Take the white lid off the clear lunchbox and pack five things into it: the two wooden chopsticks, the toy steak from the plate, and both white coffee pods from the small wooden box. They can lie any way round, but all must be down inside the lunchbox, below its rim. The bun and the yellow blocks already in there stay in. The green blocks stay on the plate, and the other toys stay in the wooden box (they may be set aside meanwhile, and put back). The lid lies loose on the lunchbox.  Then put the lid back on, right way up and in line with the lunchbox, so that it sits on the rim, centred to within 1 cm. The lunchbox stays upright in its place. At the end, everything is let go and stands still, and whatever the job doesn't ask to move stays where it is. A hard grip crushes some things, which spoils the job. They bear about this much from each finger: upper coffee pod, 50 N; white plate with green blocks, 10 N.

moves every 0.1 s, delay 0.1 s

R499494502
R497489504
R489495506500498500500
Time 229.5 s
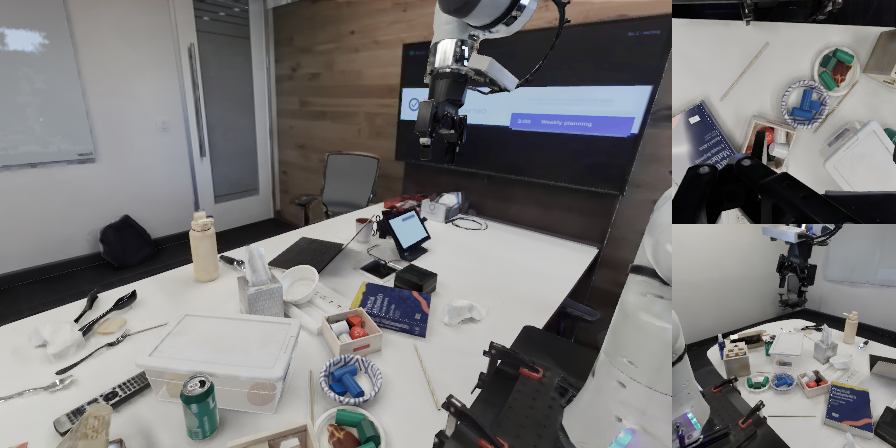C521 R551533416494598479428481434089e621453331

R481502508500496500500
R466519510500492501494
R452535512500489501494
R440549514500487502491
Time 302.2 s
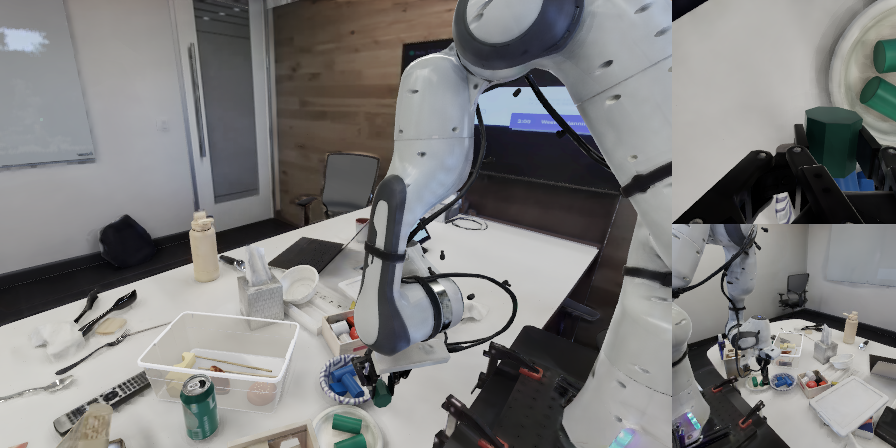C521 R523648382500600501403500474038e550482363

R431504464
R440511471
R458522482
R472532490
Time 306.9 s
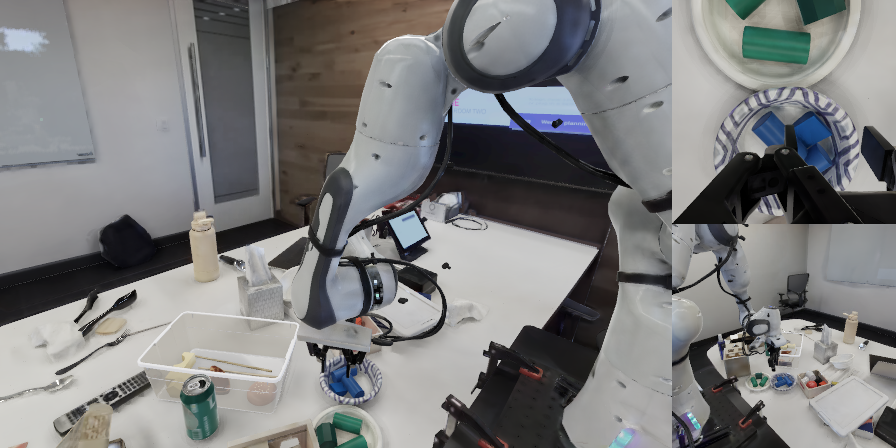C521 R505644401500600501404500530051e543485351

R505488573498544500500
R504490574499544499505
R504493575499543499505
R504495574499542499505
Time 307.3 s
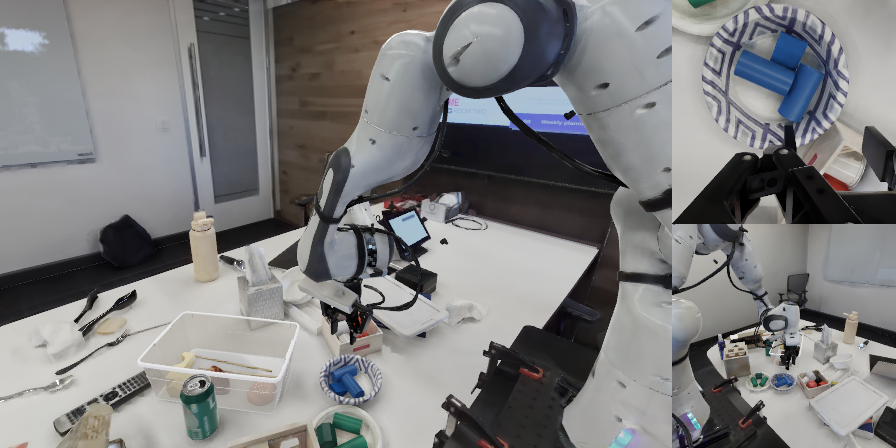C521 R509638423499600500426500567056e544485357

R503497573499541498500
R501506562500535498500
R499515552500530498500
R496525534500519498500
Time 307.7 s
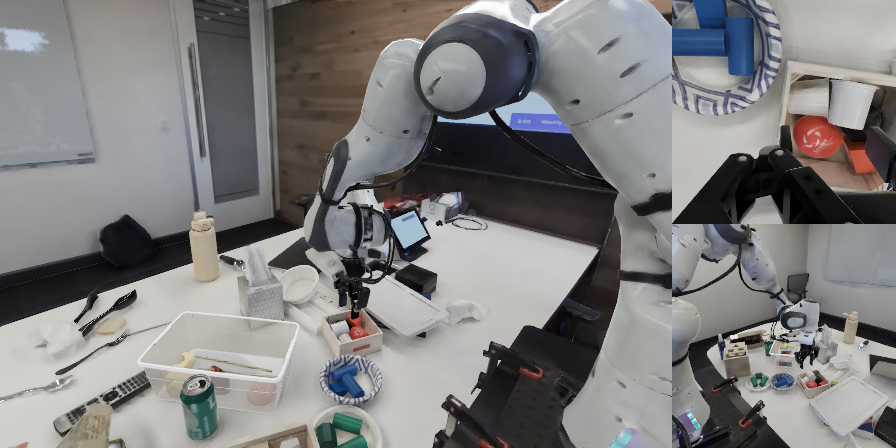C521 R512635442499600500456500590057e543490363

R494531521500511498500
R493526511500505498500
R492519506500503498500
R491511504
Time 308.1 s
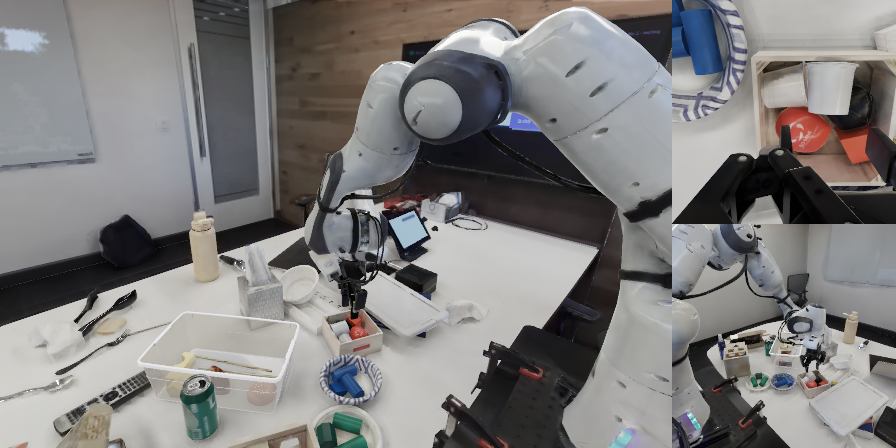C521 R513642446500600500463500593057e541495366

R491506504
R492504504
R493504504
R495505503
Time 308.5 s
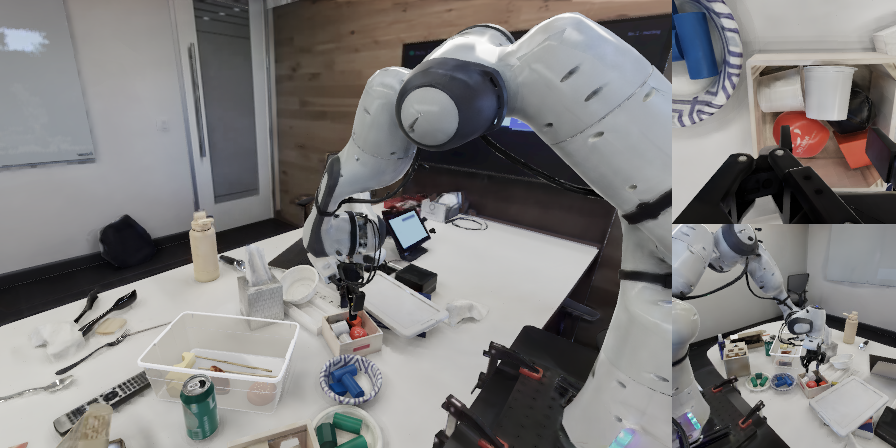C521 R511642447500600500464500593057e540497366

R497504502
R499503501
hold
hold
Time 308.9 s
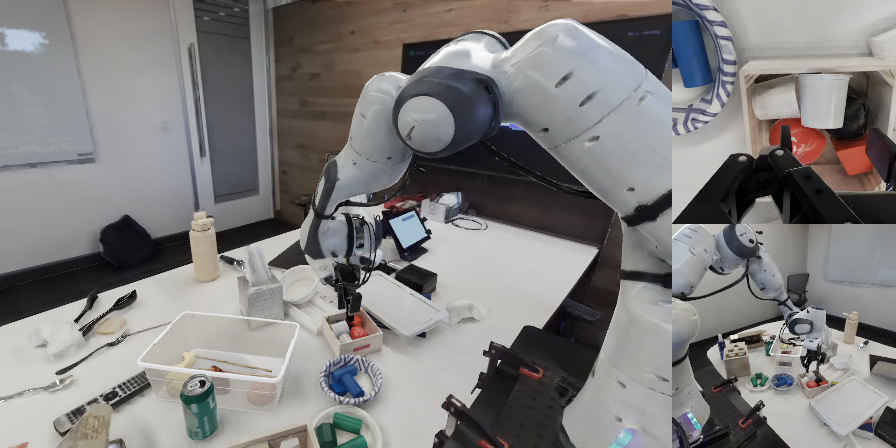C521 R510644447500600500464500593057e539499366

R502498500
R502498500
R502498500
R501498499
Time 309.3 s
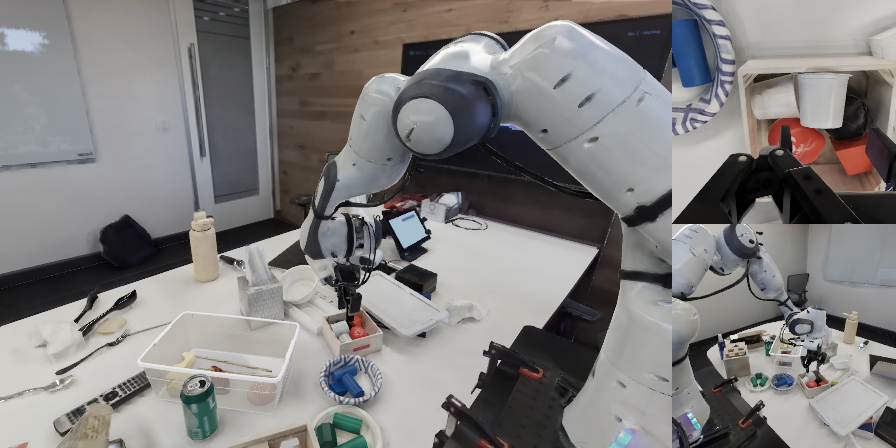C521 R510644447500600500465500594057e539499366

R501498499
R501498498
R501498498
R501498498
R501498498
R501498498
R501499498
R501499498
R501499499
R501499499
R502507500
R502516500499502500500
R501524500
R499532501
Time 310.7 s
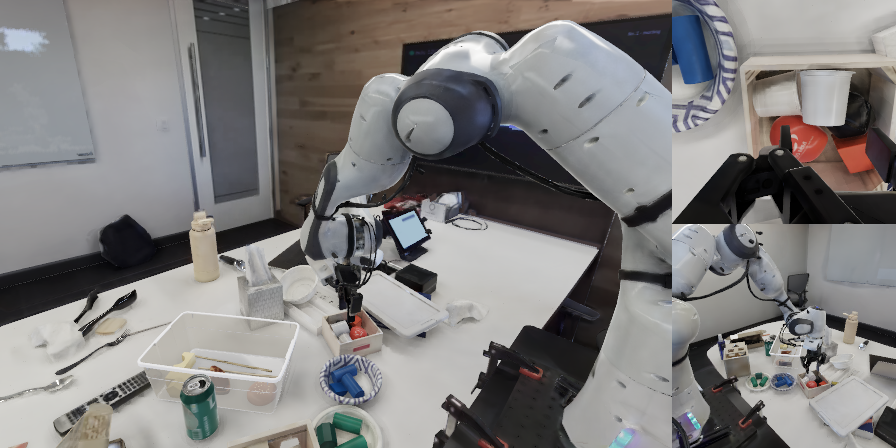C521 R511645446502600499464501593057e539500366

R498534503
R495533507
R493525510502502502500
R492518512502502503500
